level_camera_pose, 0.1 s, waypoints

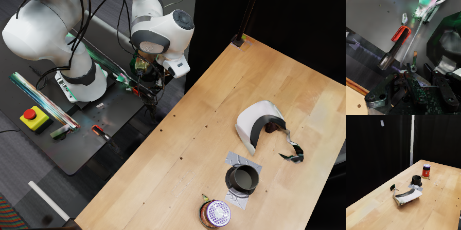R -67 758 525, -28 96 3, 10 -1 100, 32. Camera 785, 0 90 45, 100 0 0
R483690381472596503510499600032

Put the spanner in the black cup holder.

R483694381470595503511500599032
